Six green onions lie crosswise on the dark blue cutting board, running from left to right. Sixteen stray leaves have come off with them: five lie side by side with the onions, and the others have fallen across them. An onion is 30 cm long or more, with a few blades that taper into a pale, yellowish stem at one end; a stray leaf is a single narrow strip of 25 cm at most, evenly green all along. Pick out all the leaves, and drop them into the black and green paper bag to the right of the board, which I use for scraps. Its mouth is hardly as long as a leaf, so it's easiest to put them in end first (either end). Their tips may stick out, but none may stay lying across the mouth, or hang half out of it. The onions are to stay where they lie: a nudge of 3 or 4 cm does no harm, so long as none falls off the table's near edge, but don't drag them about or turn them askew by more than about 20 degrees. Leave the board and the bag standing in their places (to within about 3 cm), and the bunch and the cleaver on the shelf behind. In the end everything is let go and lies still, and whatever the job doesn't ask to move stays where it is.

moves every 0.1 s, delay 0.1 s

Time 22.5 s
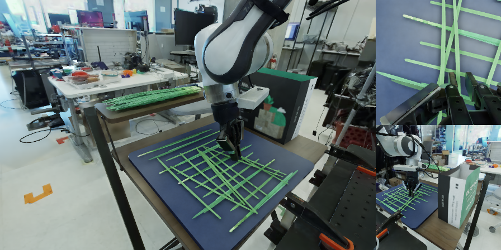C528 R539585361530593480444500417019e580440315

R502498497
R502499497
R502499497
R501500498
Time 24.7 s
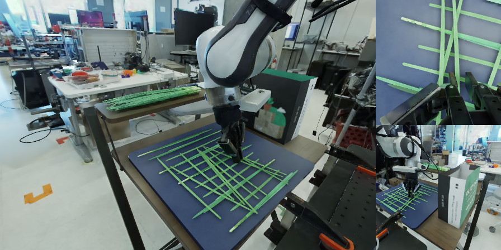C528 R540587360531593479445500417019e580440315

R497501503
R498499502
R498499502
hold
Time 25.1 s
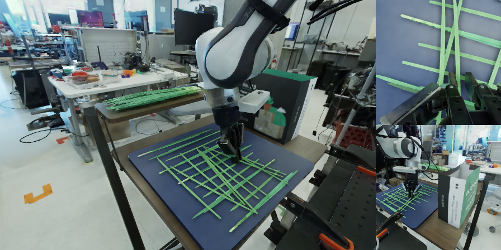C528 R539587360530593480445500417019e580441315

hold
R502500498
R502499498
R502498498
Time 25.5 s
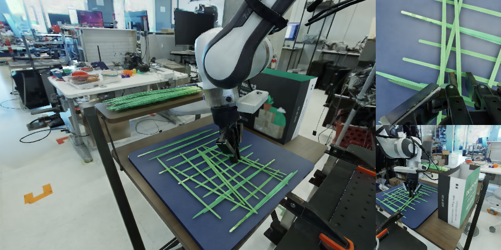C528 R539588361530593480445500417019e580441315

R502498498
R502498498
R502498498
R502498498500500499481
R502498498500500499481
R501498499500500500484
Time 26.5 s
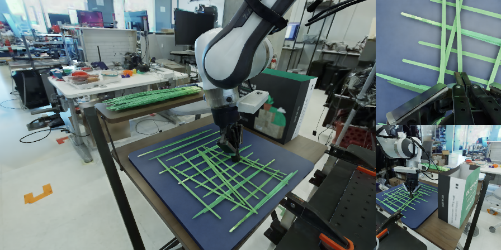C528 R539588361531593479445500417005e580441315

R502463502501501501495
R505444506503502503495
R509431508506503505495
R515423511508505506495
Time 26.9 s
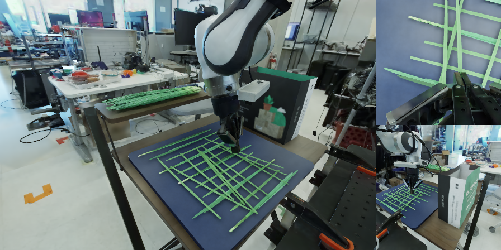C528 R538579363530594481444501417005e582436313

R520420512509506507495
R524421515510506508495
R525425517510507509495
R526429521511507510495
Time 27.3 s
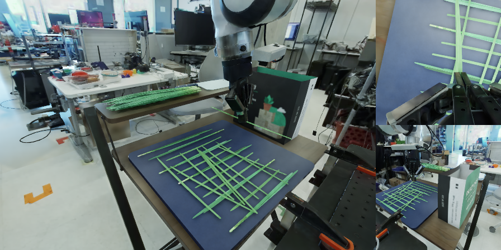C528 R542556370524596488440505420005e591421306

R526433524512507511495
R526437527513507511495
R526439529514507511495
R526443531514506511495
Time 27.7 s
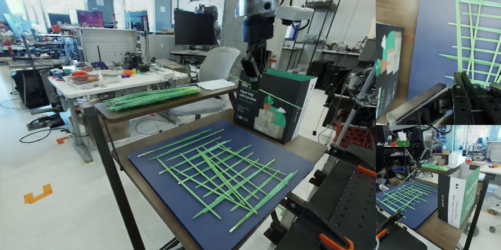C528 R549536379515599497434508426005e602410298

R527446532514506511495
R527451534513505511495
R527455535513504510495
R526460536512503510495
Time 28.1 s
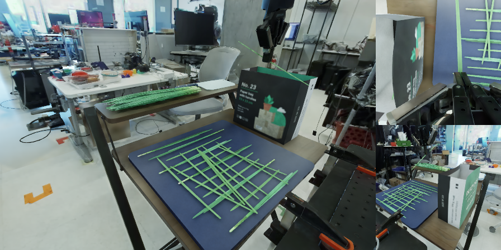C528 R557519390507599509427511432005e611404292

R525464536512503509495
R524470536511502509495
R523474535510502509495
R515483525507501507495
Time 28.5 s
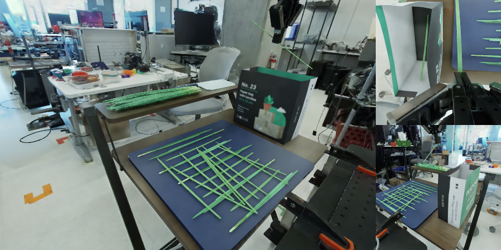C528 R565508401501598519423513438005e616402289

R515487527507500507495
R515489531508500507495
R518495536508501507495
R522501540509501507495
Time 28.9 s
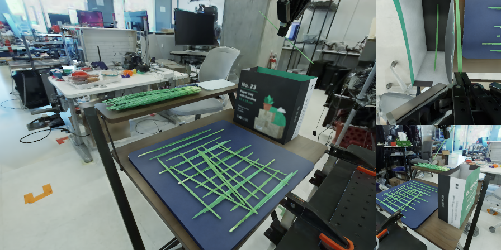C528 R571503409496597525420512441005e618401289

R520515539509501507495
R517527538508501506495
R511538531508501505495
R507541524507501505495
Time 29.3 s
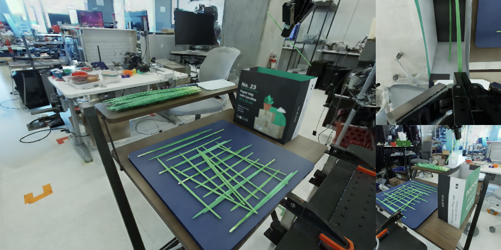C528 R578506418492594532418512445005e618403292

R503534518507500504495
R502529513506500504495
R501523510506500503495
R501519508505499503495
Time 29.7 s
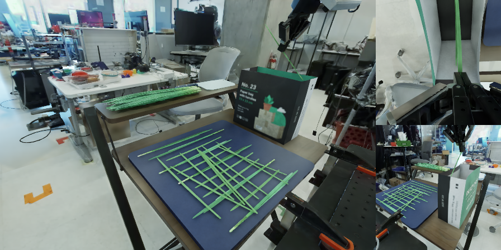C528 R579517422490593536416511447005e616406298

R500515507505499503495
R500513507504499503495
R500511506504499502495
R500511506504499502495
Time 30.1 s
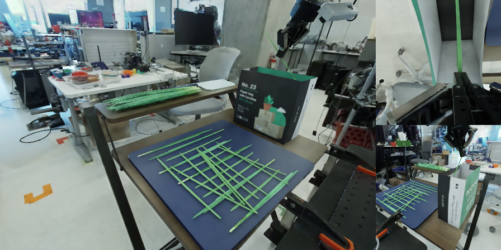C528 R580521423489592537415511448005e615407300

R499511506504499502495
R499509506504499502495
R499509505504499502495
R499508505504499502495
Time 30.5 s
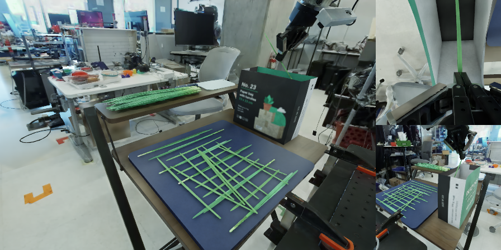C528 R580524423489592539415511449005e614408301

R500506505504499502495
R500504505503498501495
R500502505503498501495
R500501505503498501495
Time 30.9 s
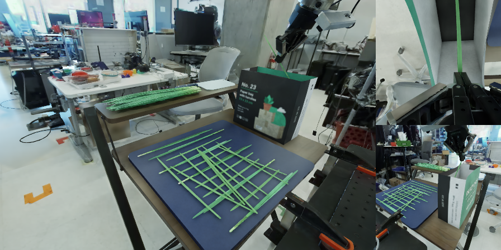C528 R580525423488591539415511449005e614408302

R500501505503498501495
R500502504
R500502502
R500502501
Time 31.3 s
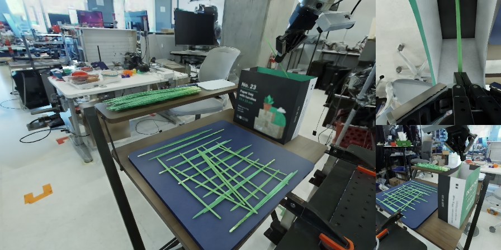C528 R580525424487590541416512448005e614408303

hold
hold
hold
hold
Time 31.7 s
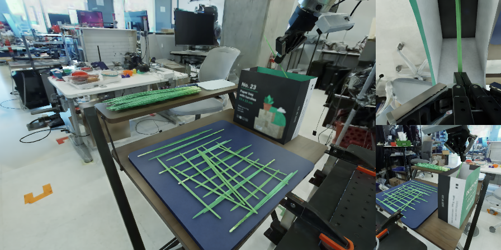C528 R580525424487590541416512448005e614409303

R500498500500500500522
R500497500500500500522
R497496494499500500521
R494495488498500499511
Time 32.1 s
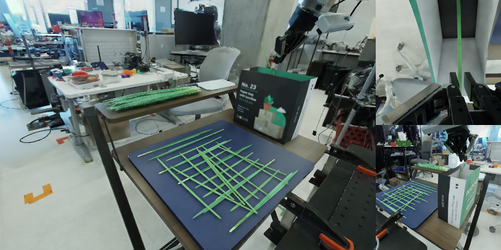C528 R580525424487590541416512448021e614409303

R489496478496499498500
R484497467493499496500
R482501458490499494500
R483503453489499493500
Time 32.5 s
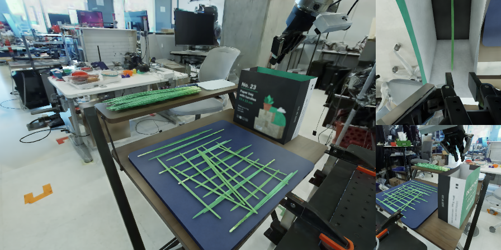C528 R574526419487592537417511445027e613408301

R486507452488499492500
R489510452488499492500
R491514454488499491500
R491516455488500490500
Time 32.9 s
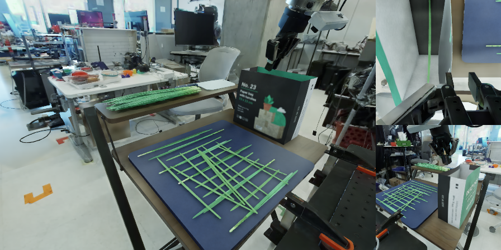C528 R568530408490595528420509441027e612407298

R491518457487500490500
R491519458487499489500
R491521461487499489500
R490524464488499489500
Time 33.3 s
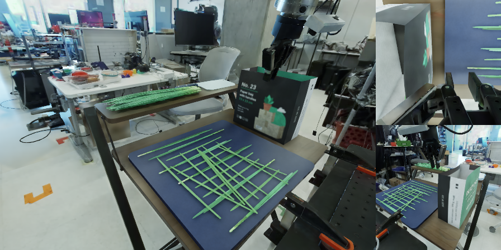C528 R563536395496599516422507437027e609407297

R489527467488499488500
R489528469488499488500
R488529472488499488500
R488530474488499488500
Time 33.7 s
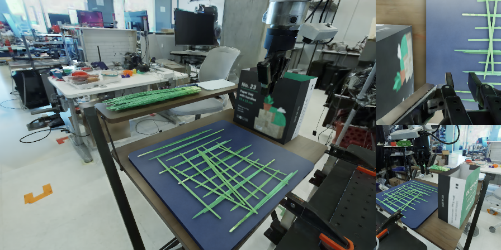C528 R559544383503600503425504433027e605409298

R489531476488499488500
R489532477488499488500
R488533477489499488500
R488533478489499488500
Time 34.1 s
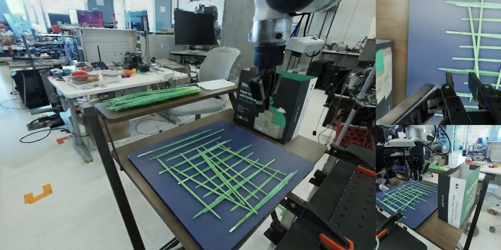C528 R555554373511599491429502430027e600413302

R488535478489500489500
R488535480490500489500
R489537482491500490500
R490538483491500490500
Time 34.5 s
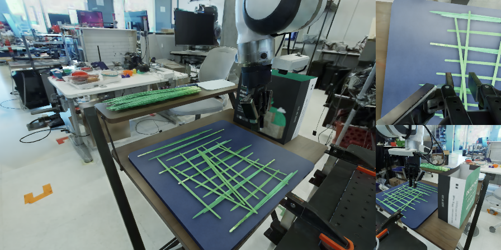C528 R551564365519596482432499427027e593420307

R492539488493501491500
R495537492496502492500
R497526498498503494500
R499522501499503495500
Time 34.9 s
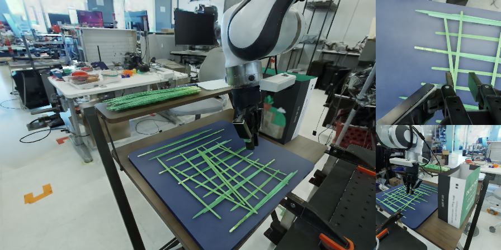C528 R548576360523594475433497426027e588428312

R499518504500503496500
R500516505501503496500
R500516505501503496500
R500514505502503497500
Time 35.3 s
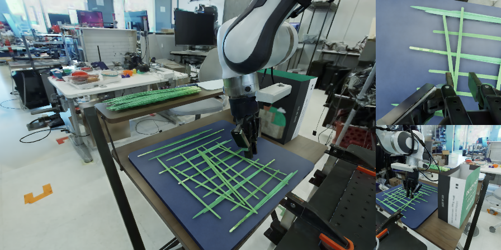C528 R548582359525593474433497426027e586433314

R499513506502503497500
R499510506502503497500
R499508506502503497500
R499508506502503497500
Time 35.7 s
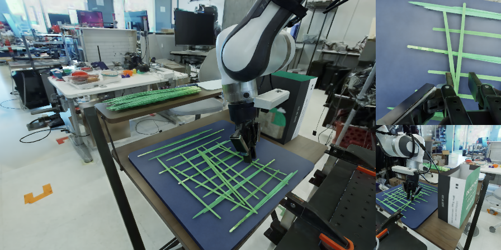C528 R548585359525593473433497426027e585435315

R500507506502503497500
R500507506502503497500
R500506505502503497500
R500505505502503497500
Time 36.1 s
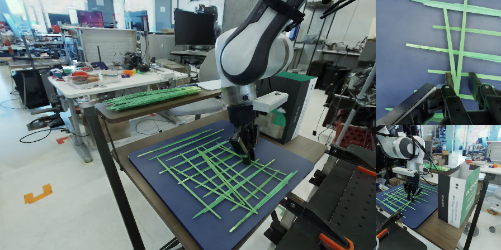C528 R548587359525593473433497426027e584437316

R500503505502503497500
R500502505502503497500
R500501505502503497500
R500501505502503497500
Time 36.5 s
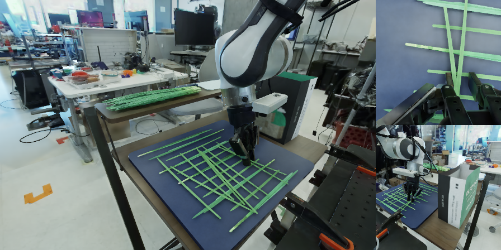C528 R548588359525593473433497426027e584437316

R501501505502502498500
R502500503502501498500
R503500502
R503500502
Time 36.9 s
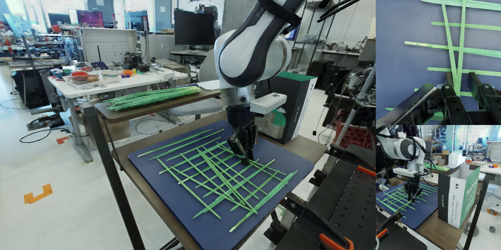C528 R548588360525593474431498428027e583438316

R503500502
R503500502
R503500502
R502500502
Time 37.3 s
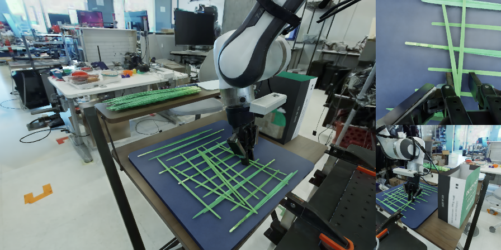C528 R548588360526593474431499428027e583438316

R502500501
hold
hold
hold
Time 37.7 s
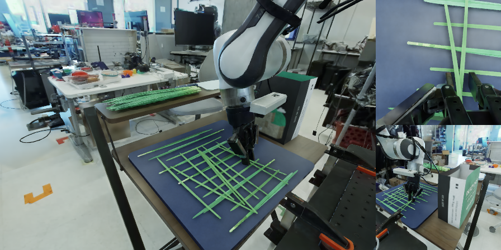C528 R548588360526593475431500427027e583438316

R500499500500500500473
R500499500500500500473
R501500500500500500476
R501500499499500500487
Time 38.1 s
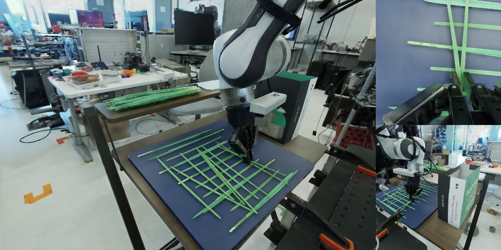C528 R548588360527593475431500427010e583438316

R501495499499500500494
R500491499499500500495
R501477500500501500495
R501463501
R503442503503501502495
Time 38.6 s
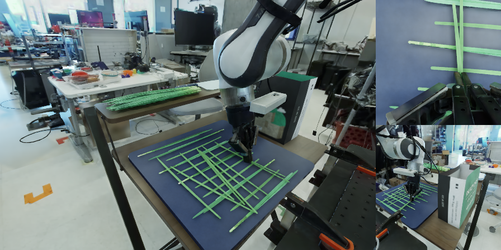C528 R548587361526593475431500427006e583437315

R506424504505502503495
R512414505507502505495
R514431499505502503495
R517432498505502504495
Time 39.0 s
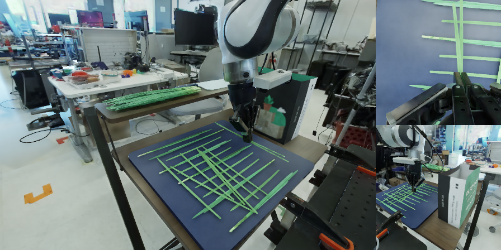C528 R547571367522596481430502428006e588427310

R519433500506503504495
R521429506508503506495
R523424513510503507495
R524422516511504508495
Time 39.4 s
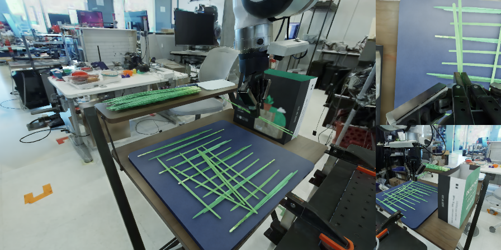C528 R550553371518598488428505431006e596416303

R526424520512504509495
R527427522513503509495
R527433526513503509495
R527437528513502509495
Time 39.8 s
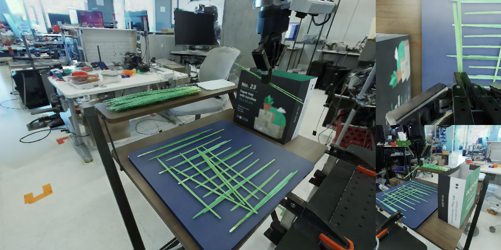C528 R557529382510600501424508436006e608406293

R527444529512502509495
R526450530512501508495
R526457531511500508495
R525462532511499507495
